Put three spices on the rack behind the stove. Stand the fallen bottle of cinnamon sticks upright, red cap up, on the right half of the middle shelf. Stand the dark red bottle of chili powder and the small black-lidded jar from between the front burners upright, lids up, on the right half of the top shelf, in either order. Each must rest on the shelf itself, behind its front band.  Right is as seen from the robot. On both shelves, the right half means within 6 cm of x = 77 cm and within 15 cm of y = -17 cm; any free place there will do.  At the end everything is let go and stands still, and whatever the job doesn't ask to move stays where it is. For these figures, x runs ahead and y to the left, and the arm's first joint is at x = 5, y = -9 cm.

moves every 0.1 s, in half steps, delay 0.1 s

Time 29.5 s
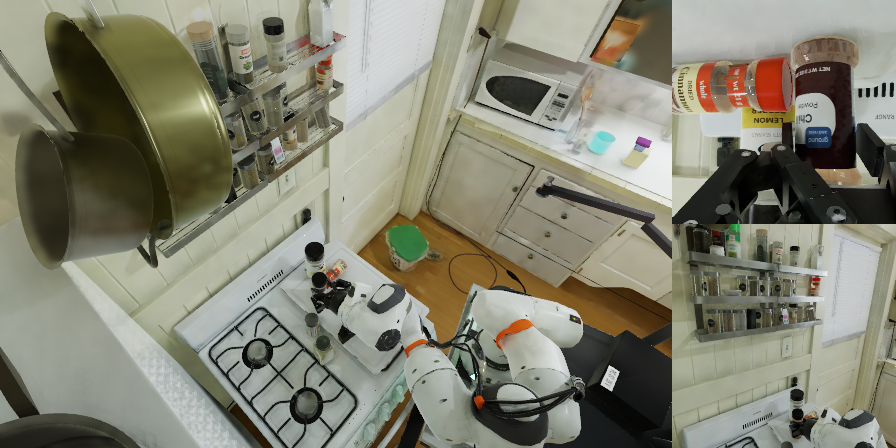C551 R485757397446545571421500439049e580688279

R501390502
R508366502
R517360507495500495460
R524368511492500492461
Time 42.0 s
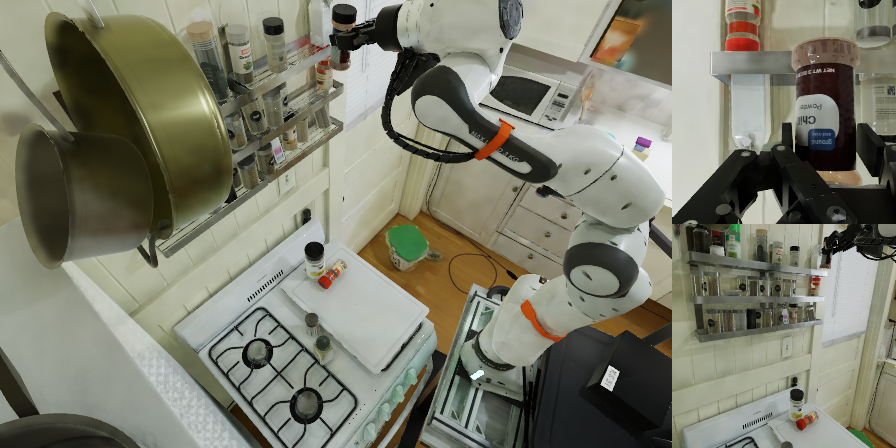C551 R502579447430534563433501426050e623629346

R465490507499494498490
R468500502499494498490
R471504498499494498490
R476504496499494498490
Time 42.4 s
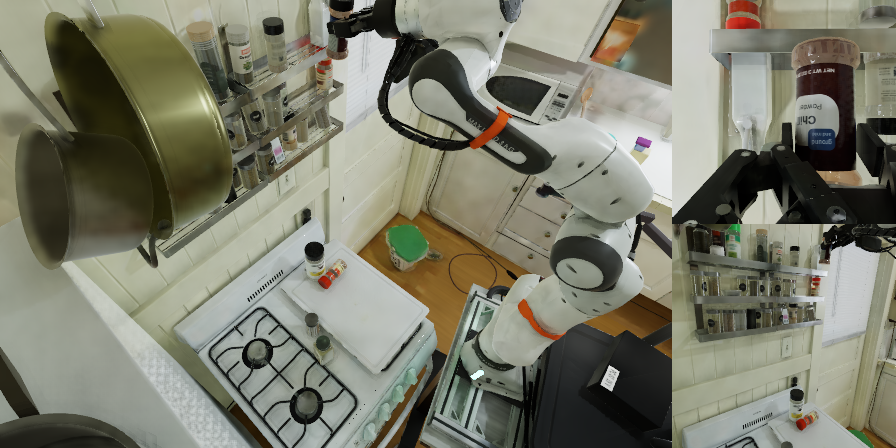C551 R501575448430534563434501425050e618629349

R480504497
R488502499
R494502500
hold
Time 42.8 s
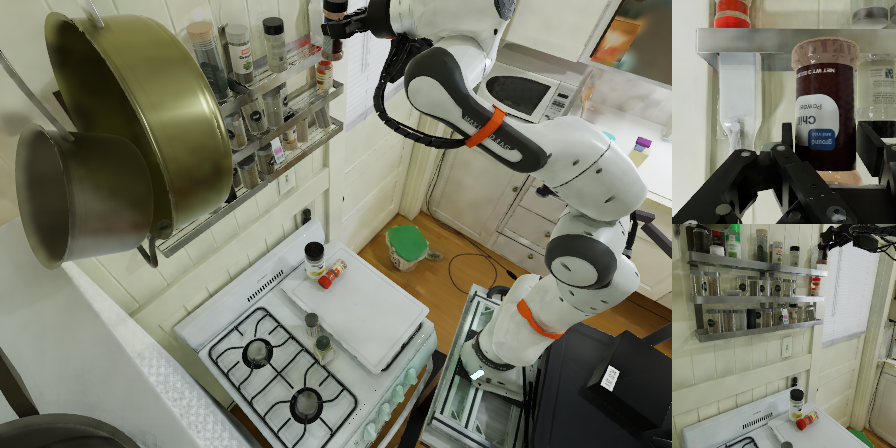C551 R498576448429535561435501424050e617629351

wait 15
R478502519
R455502537
R457500538
R440494554
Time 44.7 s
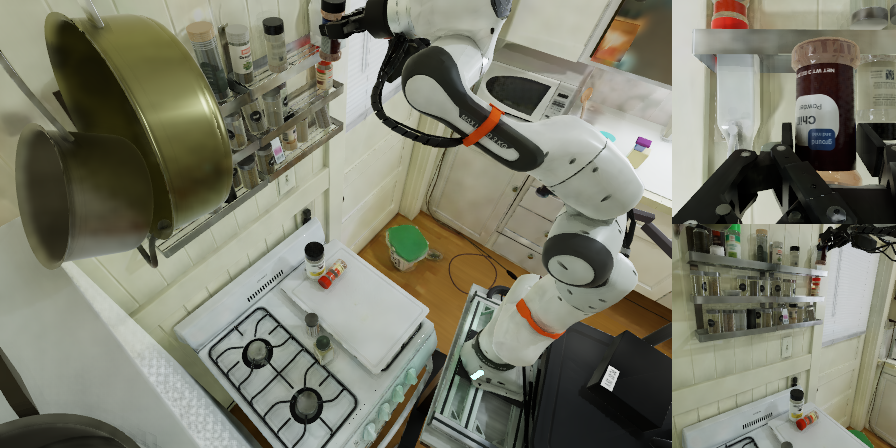C551 R496577449429536560436501423050e615629352

R429488564
R436484559
R433486565
R437488564
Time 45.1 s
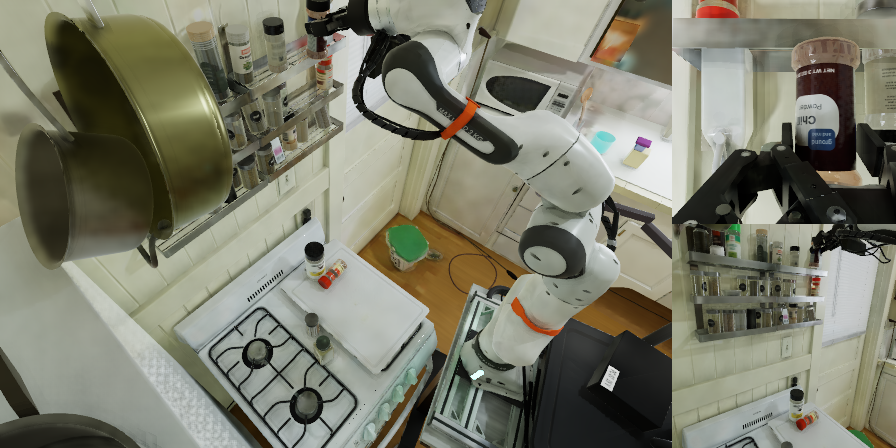C551 R488578455429536560436501423050e606630358

R442488561
R455486550
R466496541498502499490
R475506531497500497490
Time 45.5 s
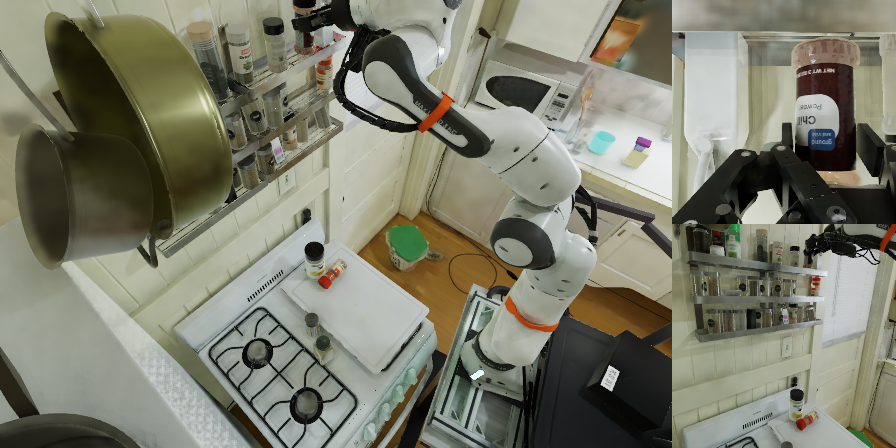C551 R481578461429537560436501423050e597634364

R483510524
R486508521499500498490
R489510518
R491512516497500497490
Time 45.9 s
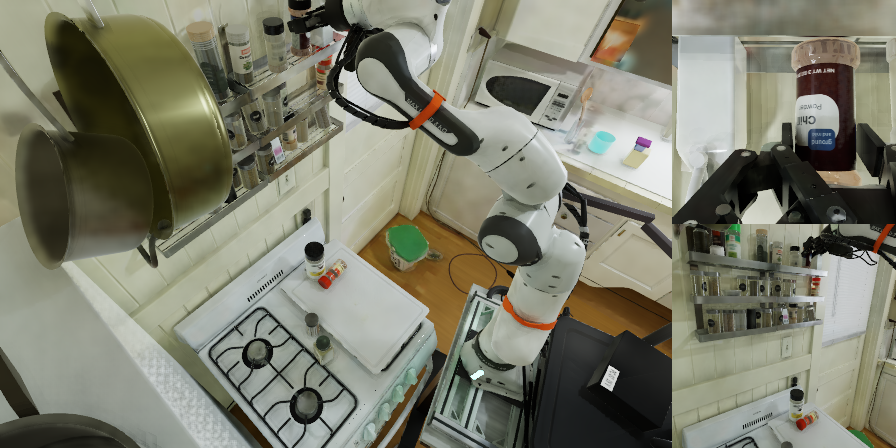C551 R479580462430539559436501423050e593636367

R493514517
R493516517497500497490
R493512517
R494508515
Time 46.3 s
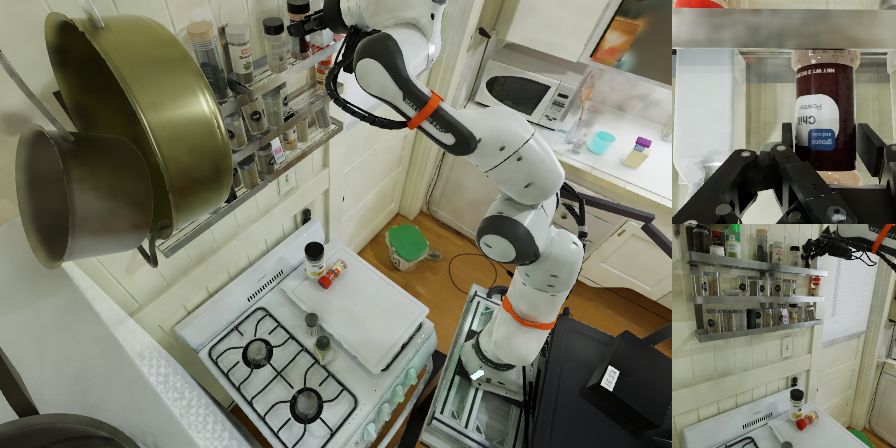C551 R479583463431542559436501423050e593636368

R496506514
R496506514
R496506514
R496506514
R496506514
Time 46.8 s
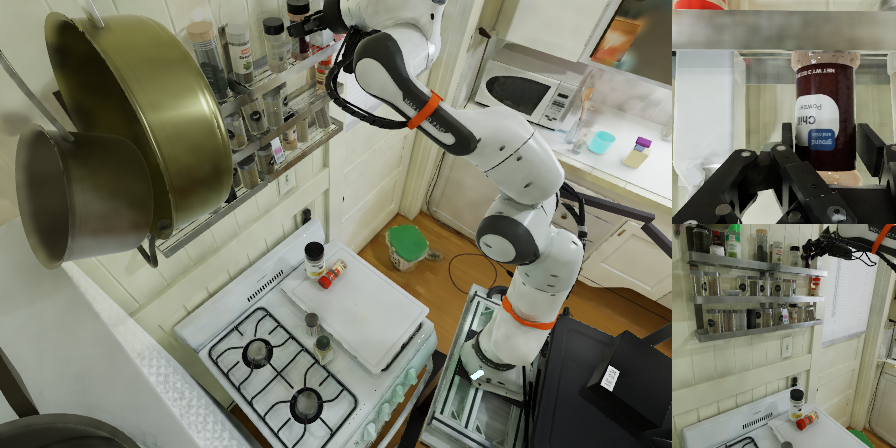C551 R479583463431542559436501423050e593636368

R494506513
R495506509
R496506507
R497506503
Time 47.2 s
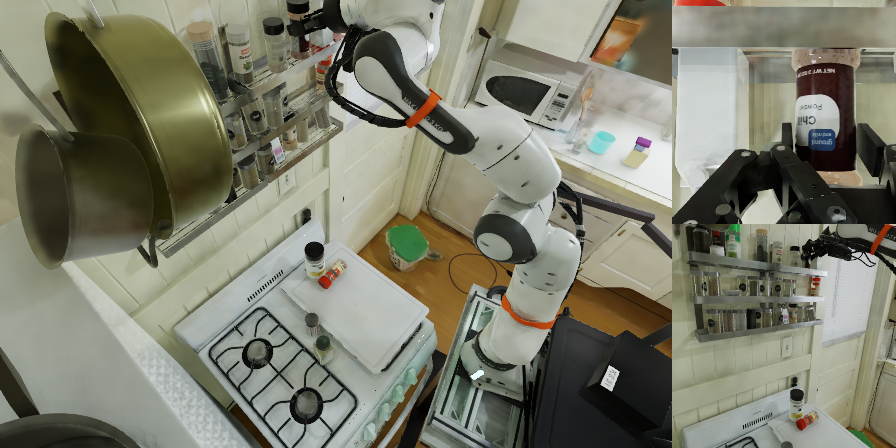C551 R478583464431542559436501423050e592637369

R498506501
R498506499
R498506499498500499516
R498506499498500499516
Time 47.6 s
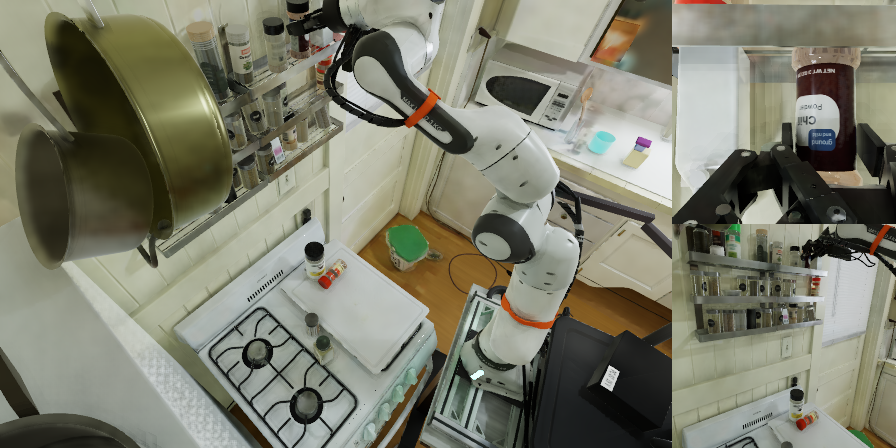C551 R478583465431541559436501423050e591637369

R498506499498500499516
R501502498500500500510
R503494495
R506488493
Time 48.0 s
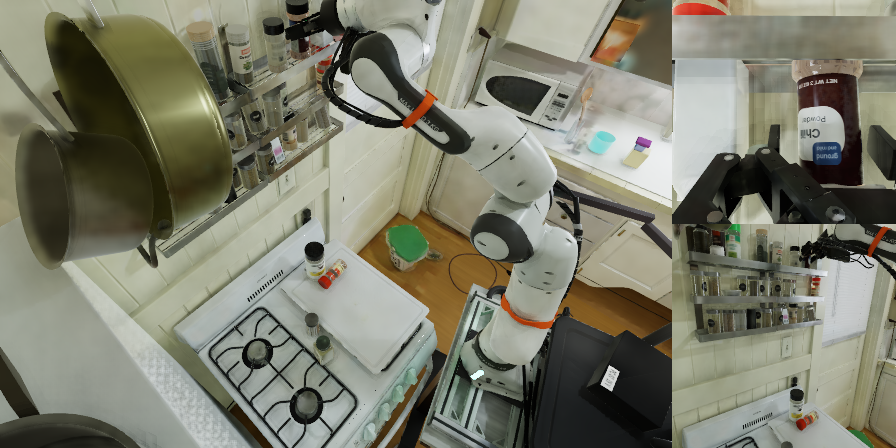C551 R477585466431543558436501423066e591637370

R506488493
R506488493
R503492495
R501496496
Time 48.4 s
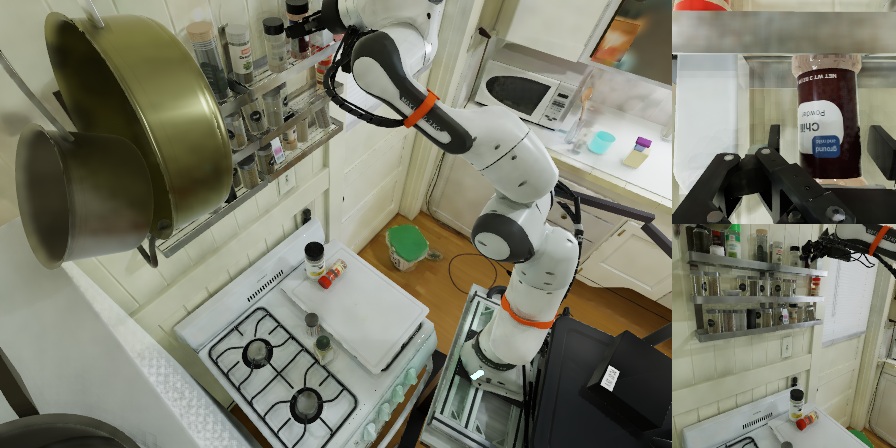C551 R478584465431542558436501423066e591637370

hold
hold
R522504481
R545504463
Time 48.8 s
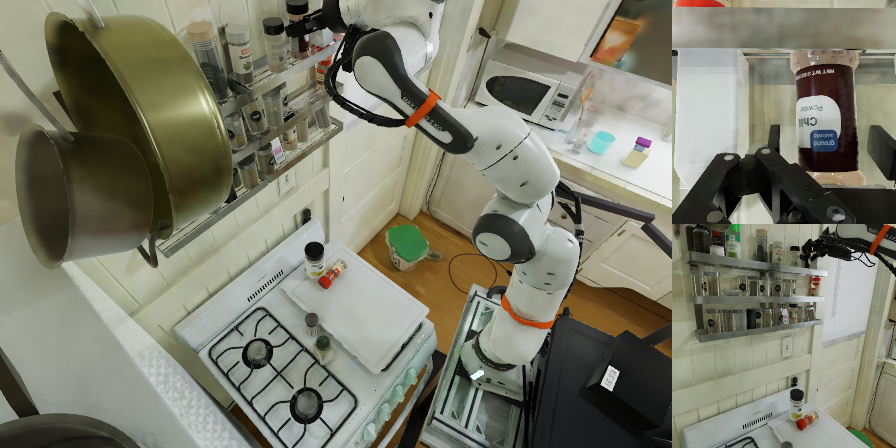C551 R478583464431542558436501423066e592636369

R548502461
R564508447
R574516441
R573522443499502496500
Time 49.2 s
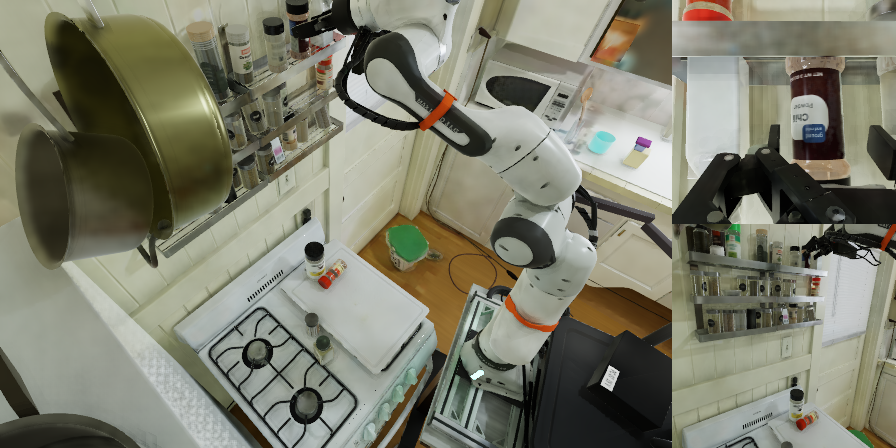C551 R483582459430542558437500423066e599633363

R568550448498496491500
R560574456497492489500
R550594462497488487500
R536576474498490491500
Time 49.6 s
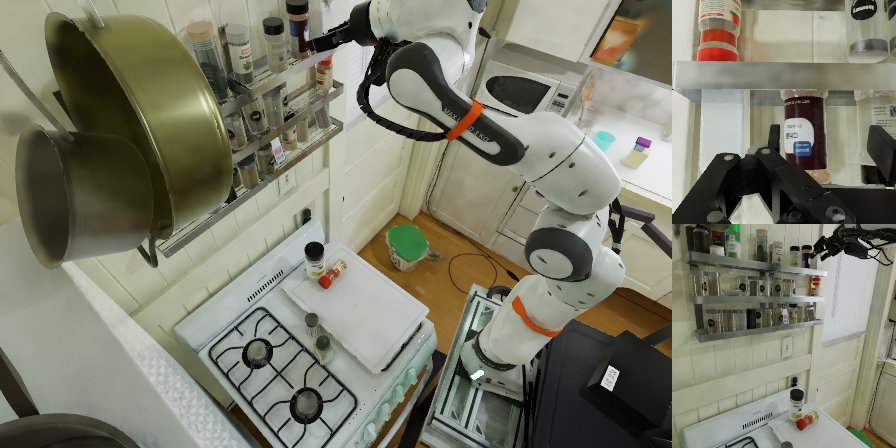C551 R492587451430545555439501421066e611629354

R530578479496488491500
R528582481496486491500
R528590481495484488500
R526574488498488491500
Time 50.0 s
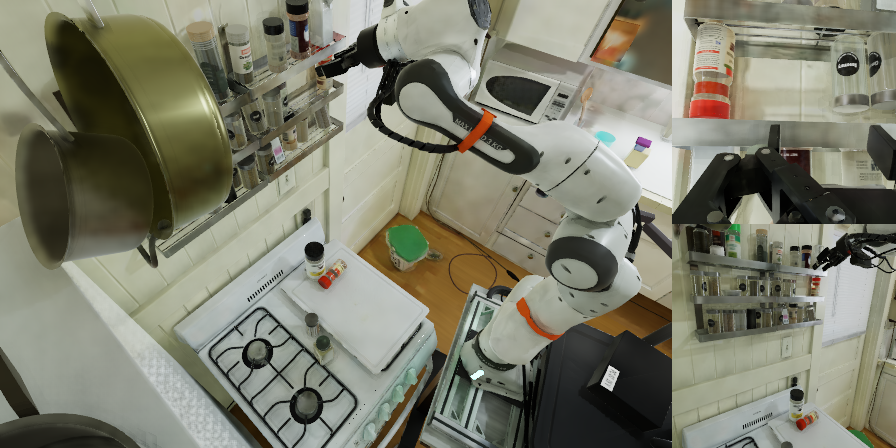C551 R495599447429551549445503417066e618629349

R528574487498488491500
R529576485496486491500
R529586483497484489500
R526568486496488491500
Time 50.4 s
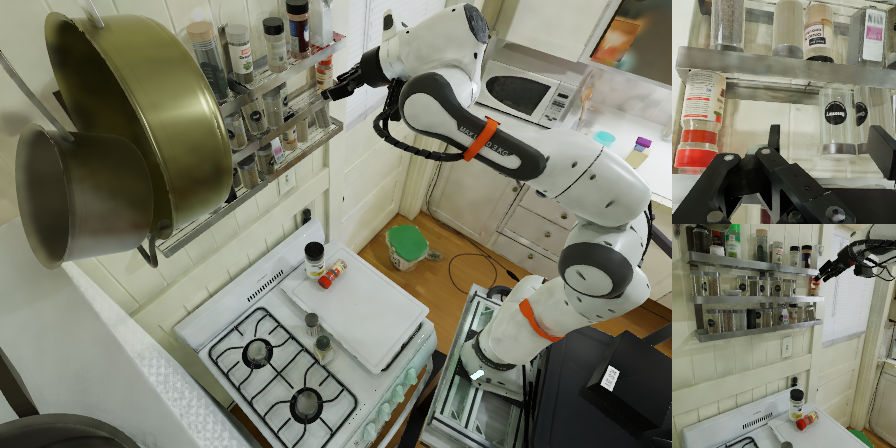C551 R497611444430557542451504413066e622629345

R525572484496486491500
R526574480494484490500
R527586476495482488500
R526570482494486490500
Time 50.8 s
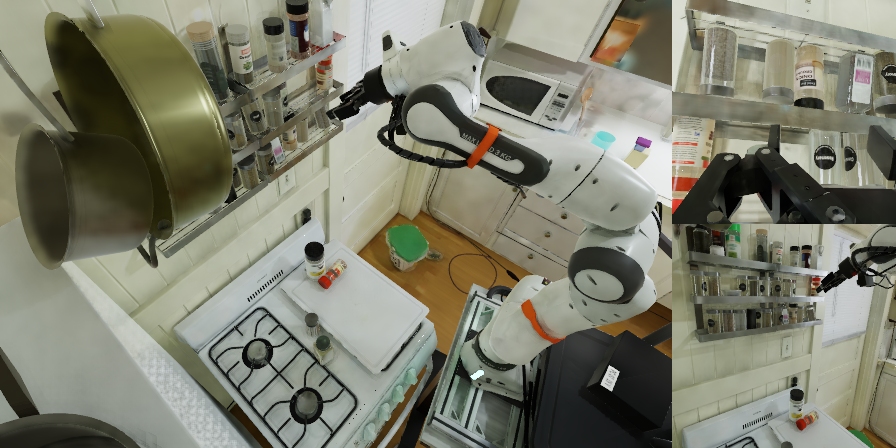C551 R499623442430562537457505410066e626629343

R527572478494484490500e535504499
R525574476494482490500e537504502
R526584474493480488500
R524568480494484490500
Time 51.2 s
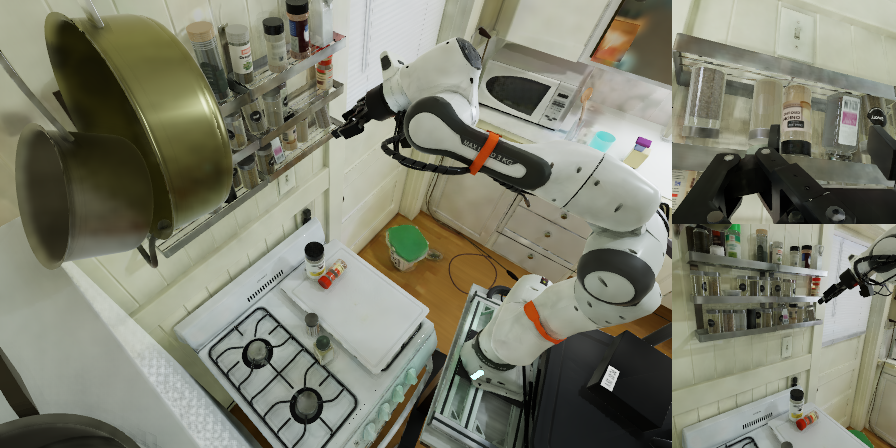C551 R502635439432567530464505407066e629629342

R522570479494482490500
R522572479495480488500
R523582477493478488500
R519564482494482490500
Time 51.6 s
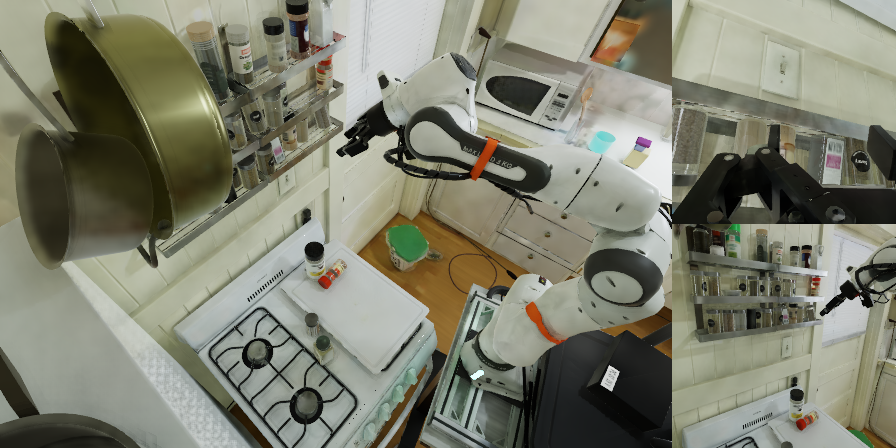C551 R504647436434572523473505404066e632630342

R517566484496480491500
R517570482497478489500
R518580480497474487500
R516562486496480491500
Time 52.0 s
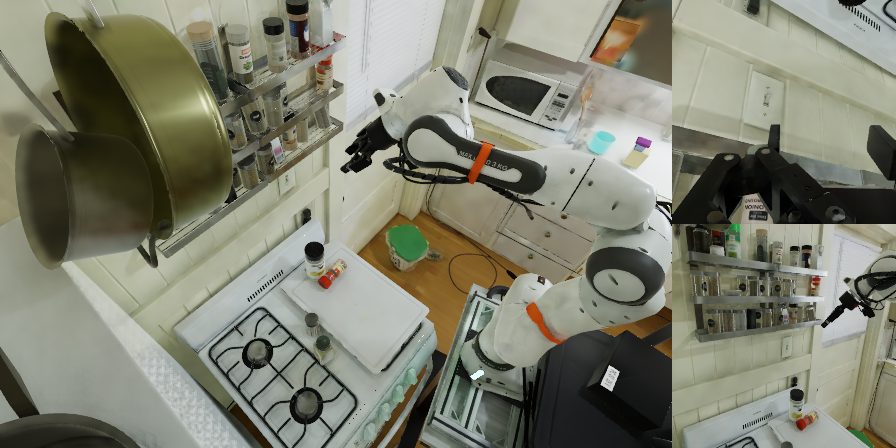C551 R506659434438577515483505402066e633630343

R514564487496478491500
R512568487497474489500
R512580487497472487500
R506562493498478491500
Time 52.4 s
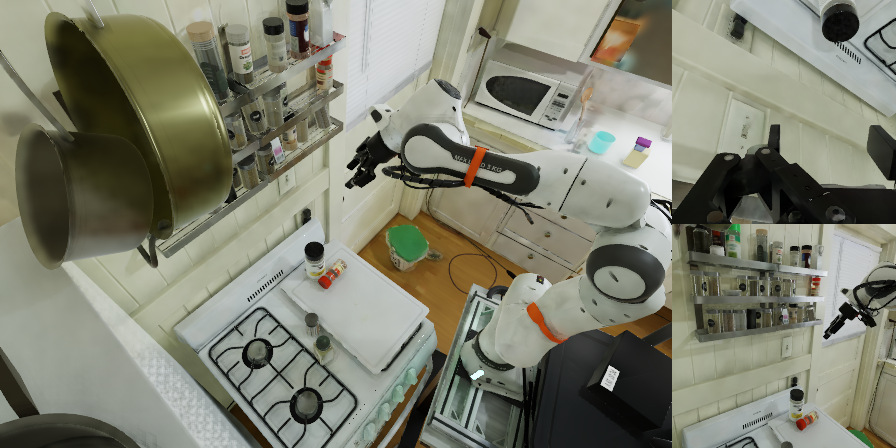C551 R508671431441581507494505400066e633630344

R503566497499476489500
R501570498499472489500
R501580498499468487500
R500588500500466485500
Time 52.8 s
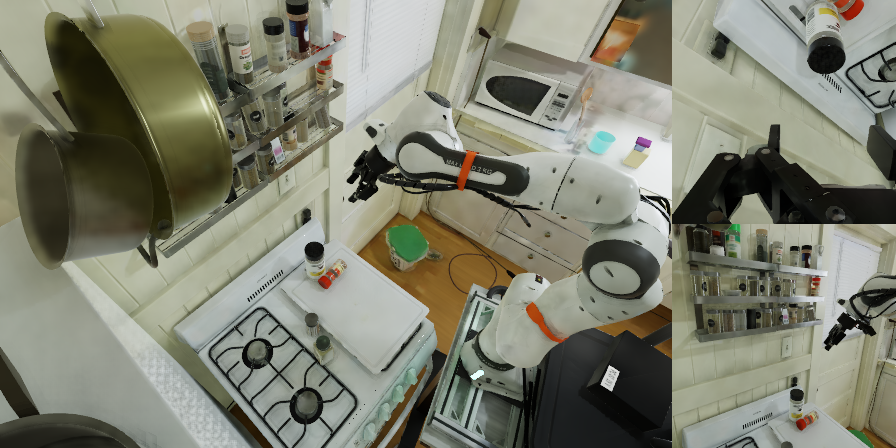C551 R509682429446584500508505400066e632630346

R498592501502464486500
R495580503501466488500
R492580506503464488500
R492580508504460486500
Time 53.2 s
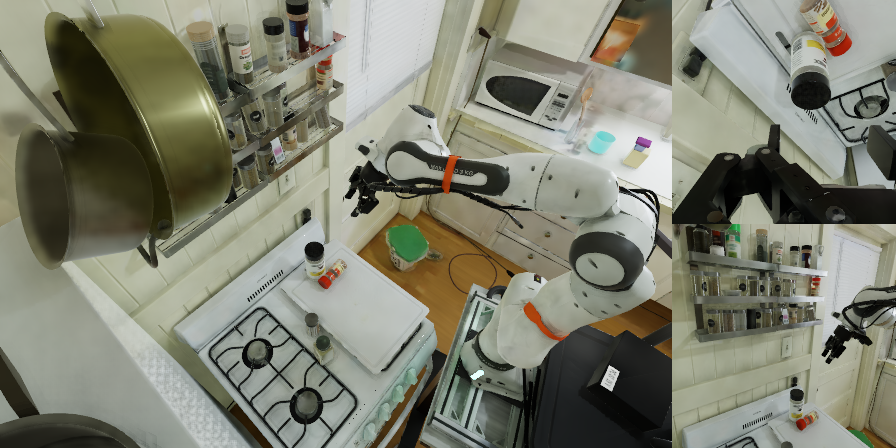C551 R510697427454588492526505403066e627629350

R491566510503466488500
R489570511503464488500
R488572513505462489500
R488558515503468490500
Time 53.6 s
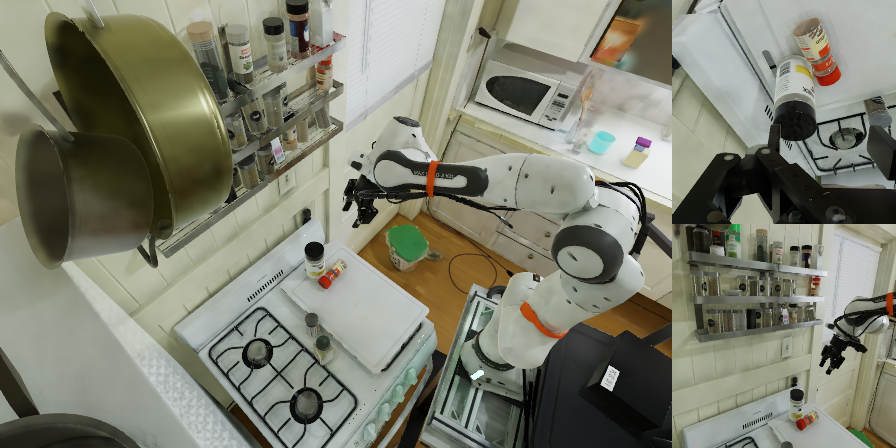C551 R510710426462591486543504410066e621629353

R485564517503466488500
R483568518506462487500
R482556520505466489500
R482564520505468489500
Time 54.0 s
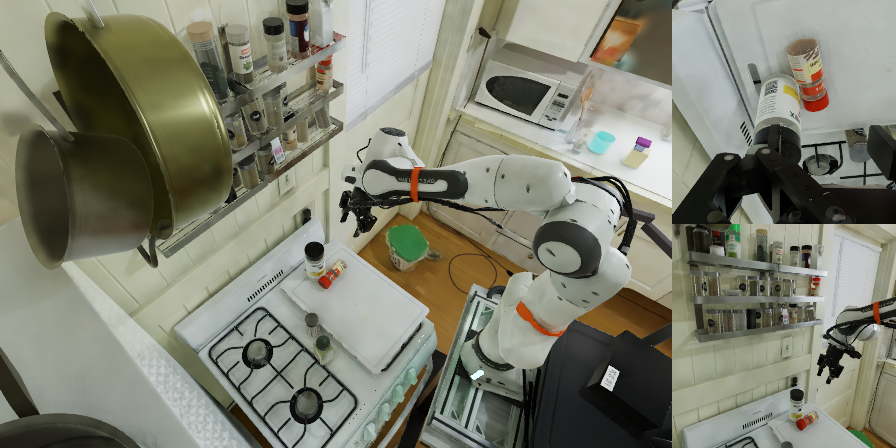C551 R510722426470594482559503419066e614629357

R482570520505468489500
R485572519505468489500
R481578516505474489500
R477576515505480491500
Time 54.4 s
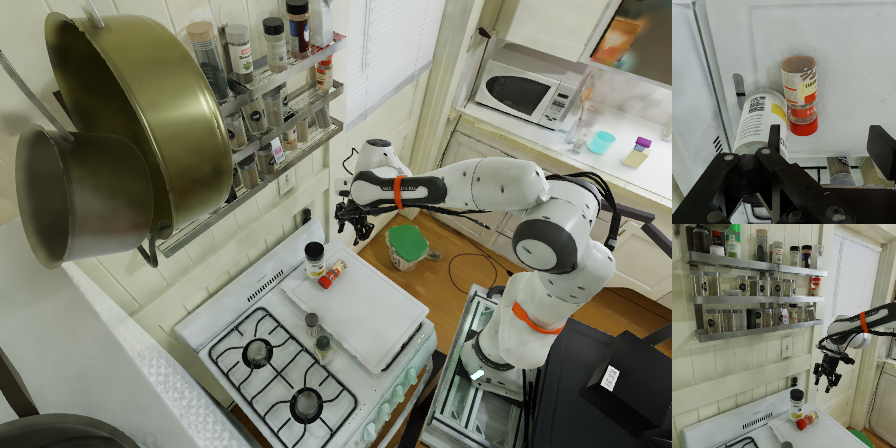C551 R509733425478595479572501430066e606631360

R473570515505486495500
R471560517507488498500
R472540517506492500500
R475532516506496502500
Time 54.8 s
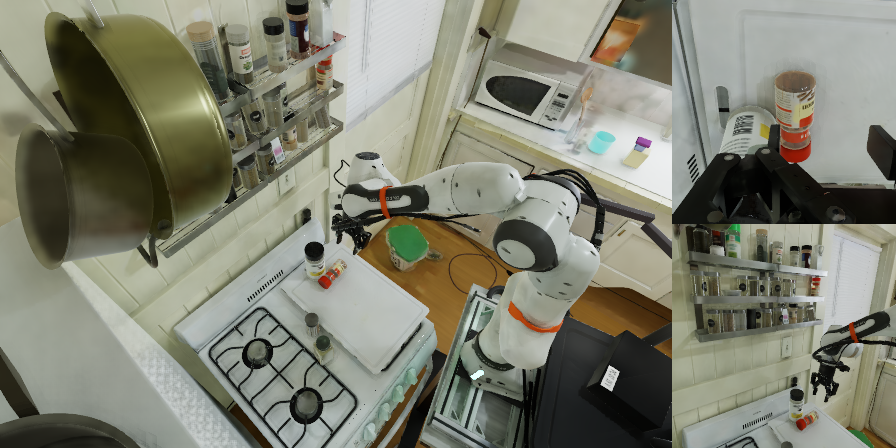C551 R508745424485596478577498437066e598633362

R475524516
R475520514
R478518513
R480518511
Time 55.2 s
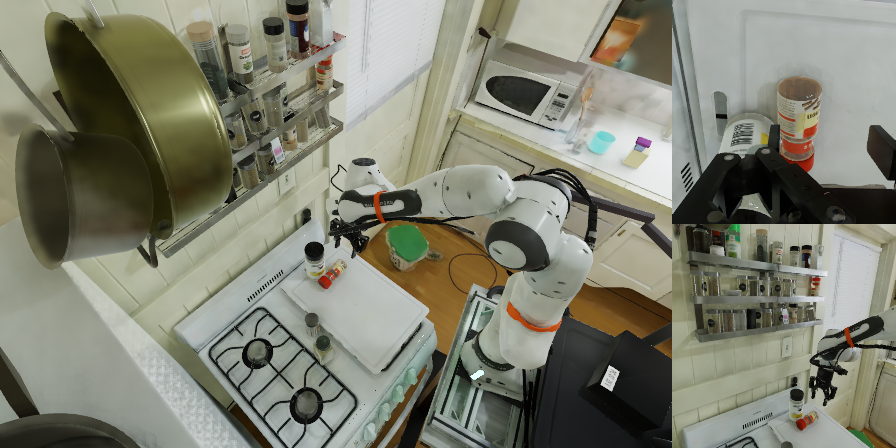C551 R507750424486596478578498438066e595634363

R480516511
R482516512
R482516512
R482512512
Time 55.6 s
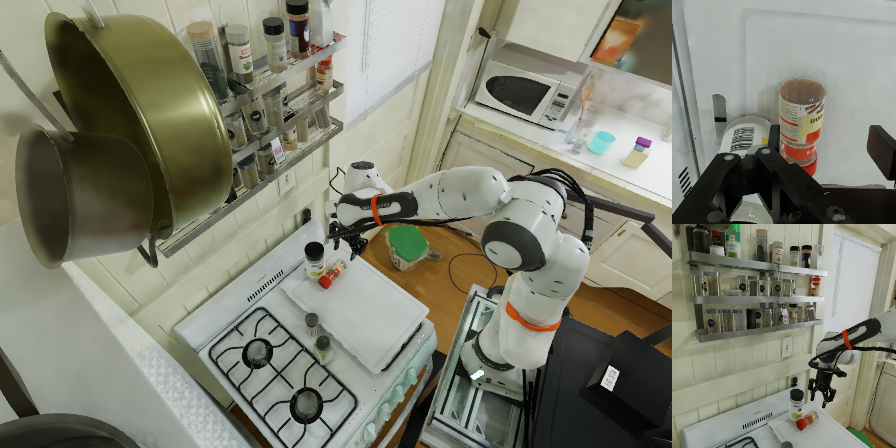C551 R506752423486596478578498438066e594635364

R484506512
R484500512
R484498512
R486496513
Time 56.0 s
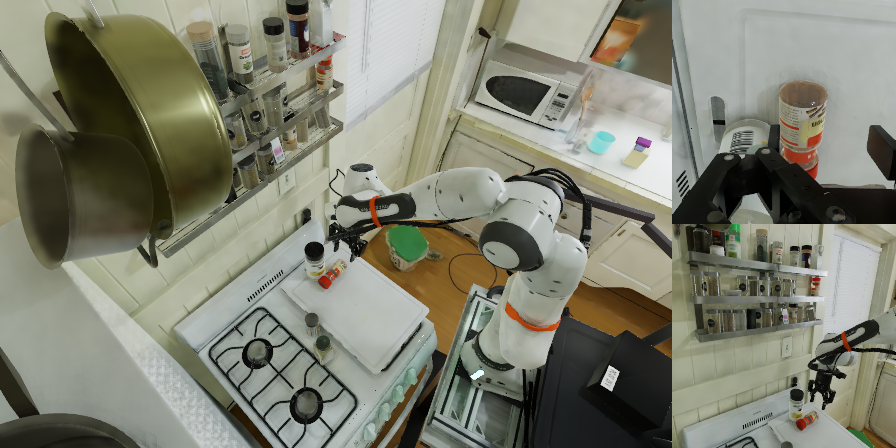C551 R506754423486596478578497438066e593635364

R486496513
R489498511
R492498508
R494500507
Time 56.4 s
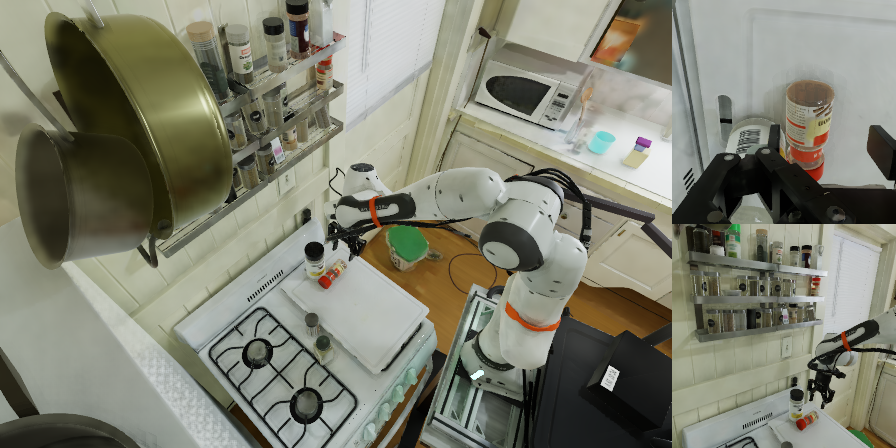C551 R505754424484597479578500438066e593635364

R497500505
R497500505
R497500503
R499498504
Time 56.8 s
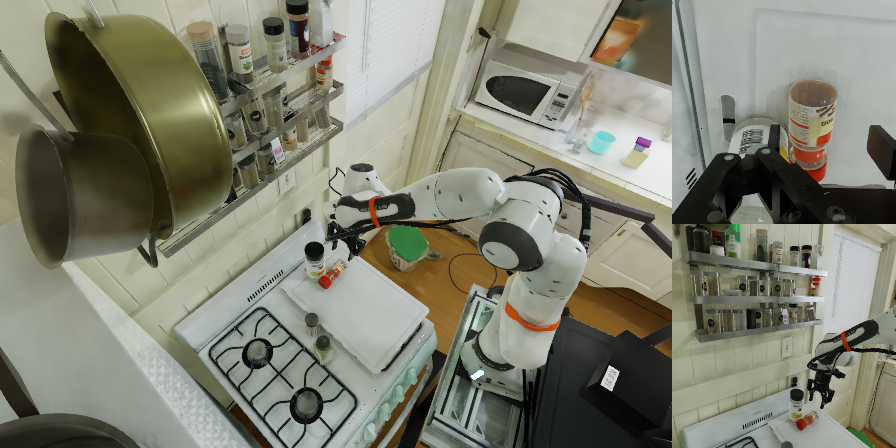C551 R504754424484597480578500437066e593635364

hold
hold
hold
hold
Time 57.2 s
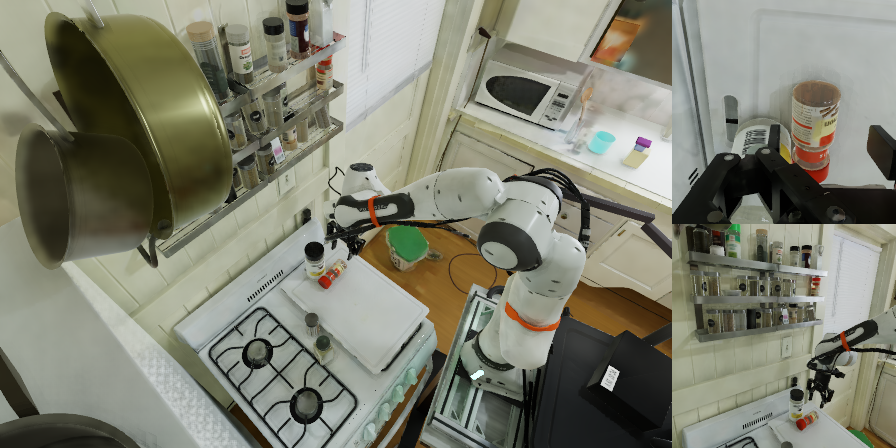C551 R504754425484597480578500437066e592635364

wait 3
R496522493
R491544487
R488562484
R487566486500498500500
R489562489
R490548491
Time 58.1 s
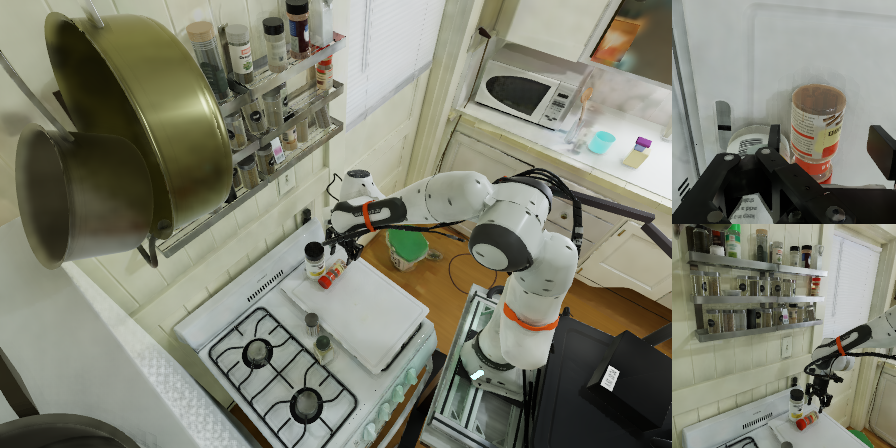C551 R503761423485596478578498438066e588637365

R490538491
R491528494
R491522494
R493522494
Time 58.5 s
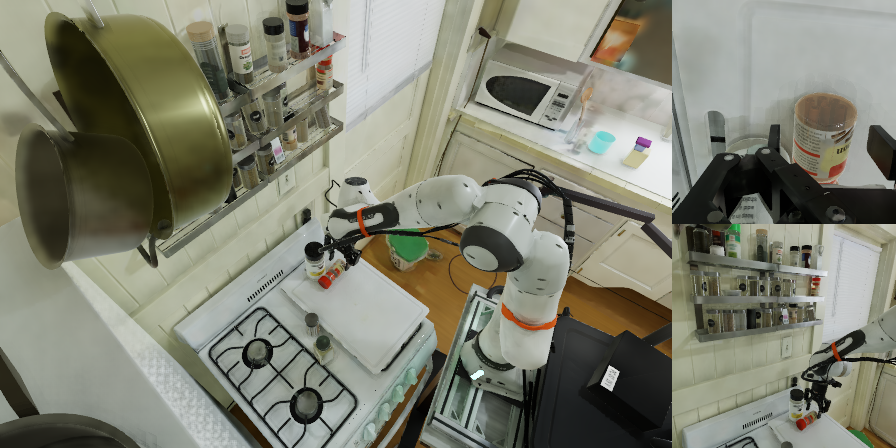C551 R502766422485596478579498438066e584639366

R494522492
R494522492
R496520493
R497514495
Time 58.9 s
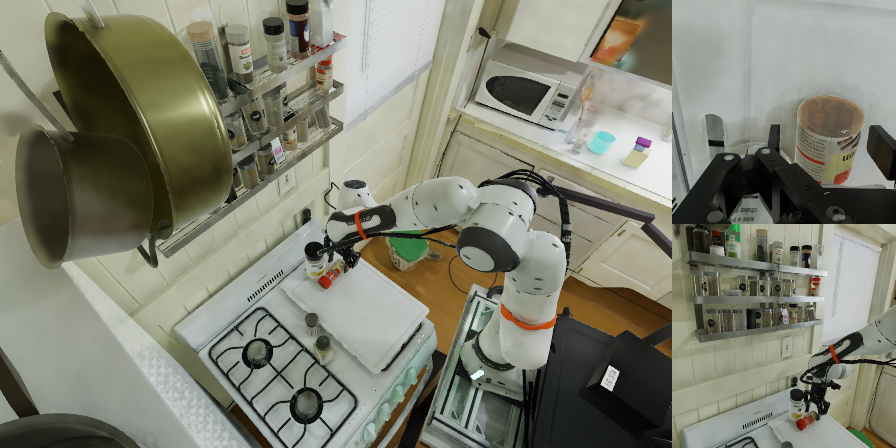C551 R501769421485596478579498438066e583640366

R497508495
R499504498
R499502498
R499502498
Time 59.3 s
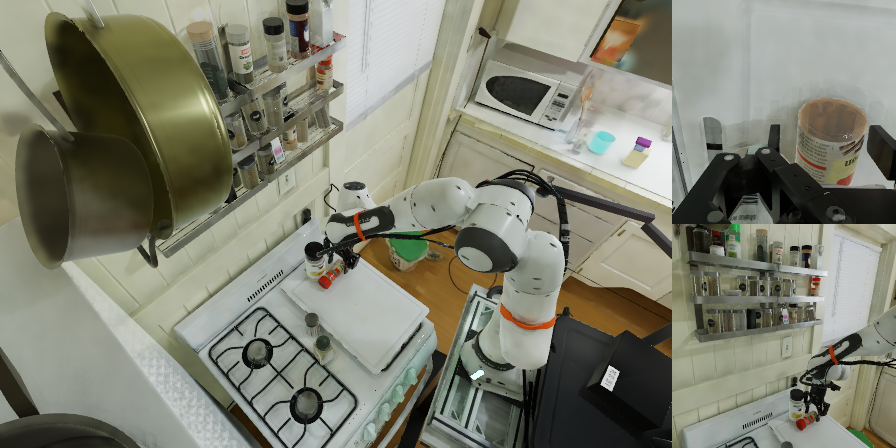C551 R501770421485596478579498439066e582640366

R501502496
R503502497
R505500497
R504498499
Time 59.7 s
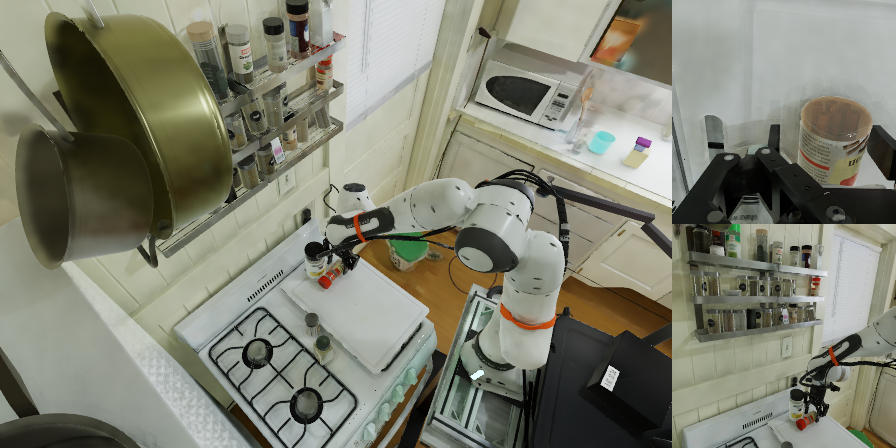C551 R500771421484597479579499438066e582640366

R502496499
R501494498
R501494498
R501494496
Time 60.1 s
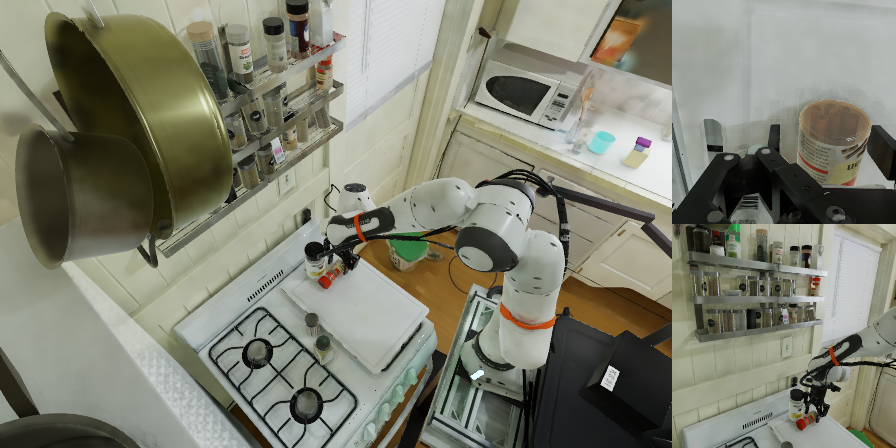C551 R501771421484597479579500438066e582640367

R501496496
hold
hold
hold
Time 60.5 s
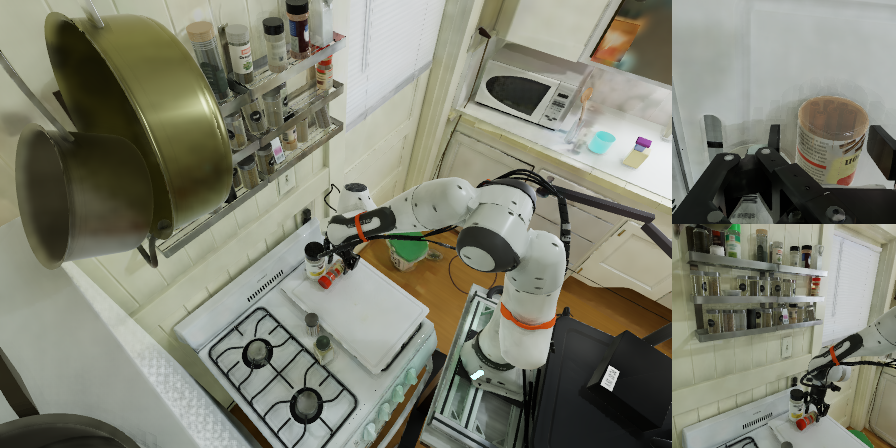C551 R501770421484596479579500438066e583640366

hold
hold
R500500500500498500460
R500500500500498500460
R500500500500500500460
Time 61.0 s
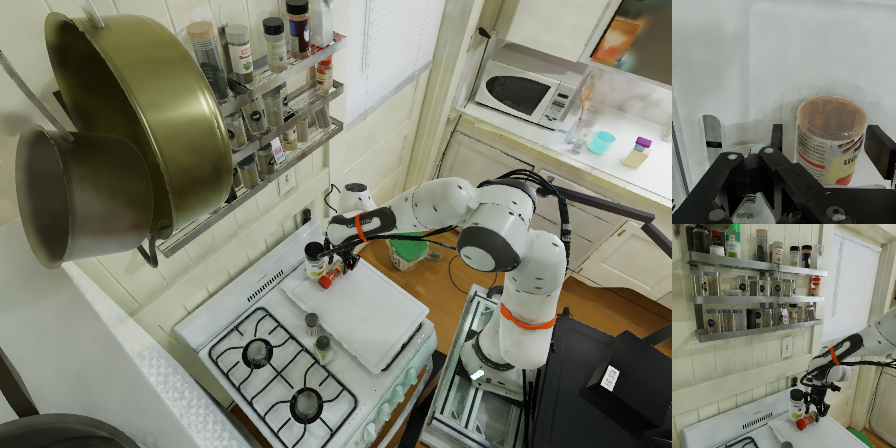C551 R501770421484596479579500438058e583640366

R500500500500500500460
R500500500500500500460
R500500500500500500460
R500500500500500500460
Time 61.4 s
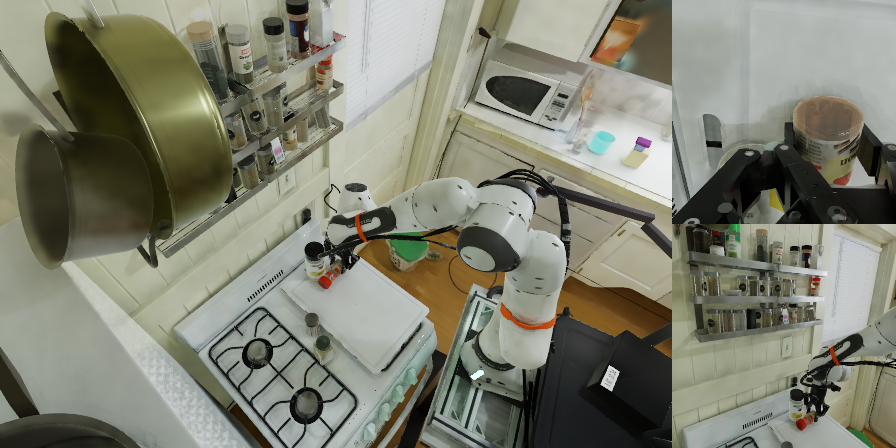C551 R501770421484596479579500439046e583640366

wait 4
R515492490
R529482479
R549482464
R563482453
R570490448
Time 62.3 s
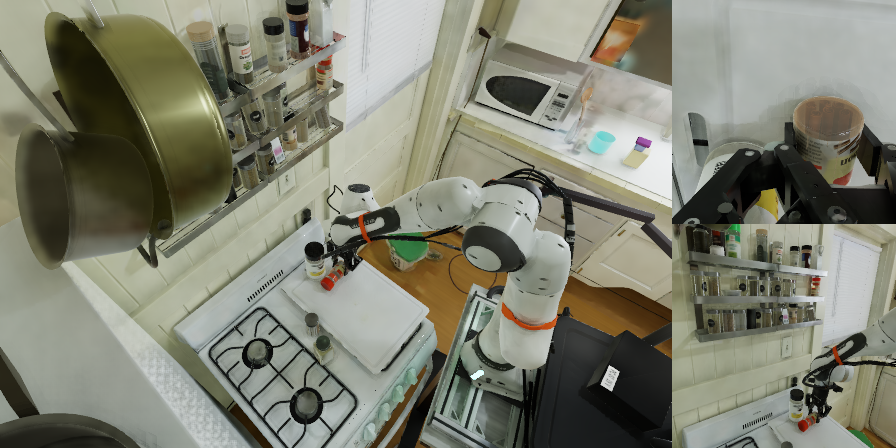C551 R504770418484596478579499438046e586638365

R570494448
R554496463
R543502470
R535506476
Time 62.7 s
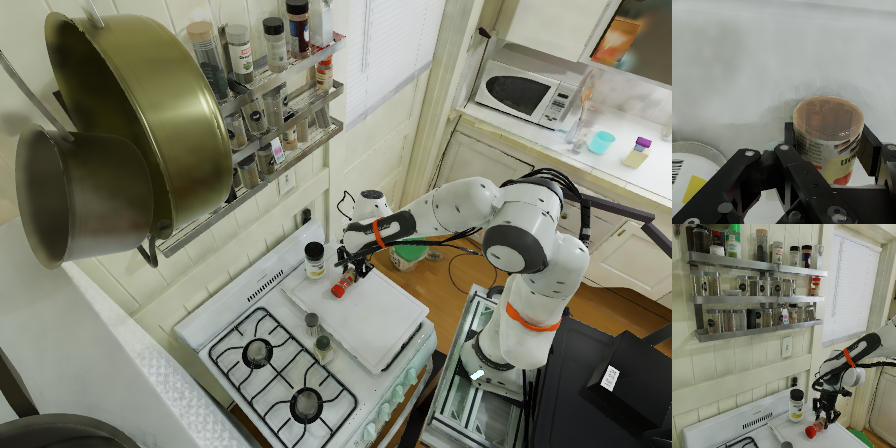C551 R513770411484596477578499438046e593634362

R525506486
R515502492
R507500498
R504500501504498499528
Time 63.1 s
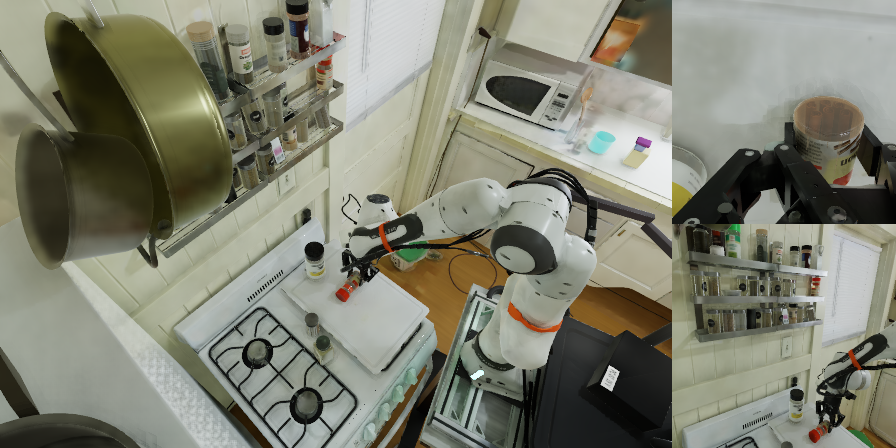C551 R516770408483596478578499438046e596633361

R501500502504498499528
R501500502502498499528
R501498502502498499521
R501498504502500499512
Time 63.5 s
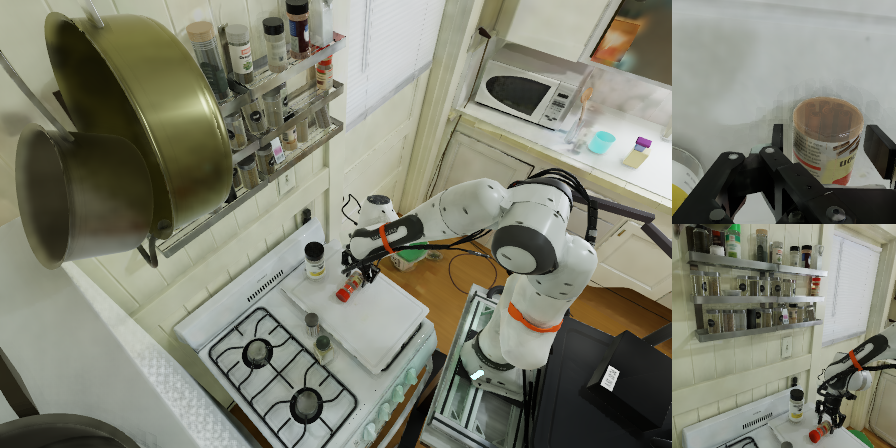C551 R516771408484596478579500439066e596633361

R499496504
hold
hold
hold
